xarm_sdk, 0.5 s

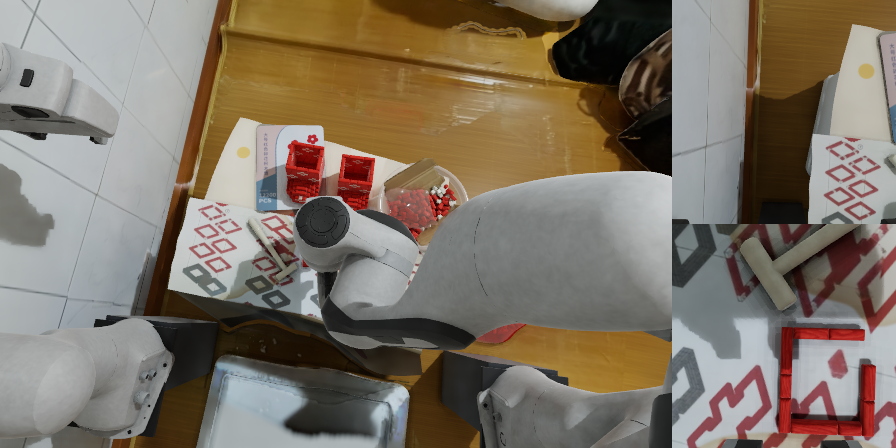R 233 19 67, 0 0 -100, 99 16 0, 24. L 331 408 313, 2 -1 -100, 3 -100 1, 78. Camera 114 -10 806, 25 3 -97, 11 -99 0
right.set_servo_cartesian([233.1, 19.0, 66.8, -179.8, 0.1, 99.4])
right.set_gripper_position(260)
left.set_servo_cartesian([331.2, 407.6, 312.9, 179.3, -1.3, 1.8])
left.set_gripper_position(850)

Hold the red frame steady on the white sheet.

right.set_servo_cartesian([230.3, 27.4, 53.3, -179.8, 0.2, 99.4])
right.set_gripper_position(285)
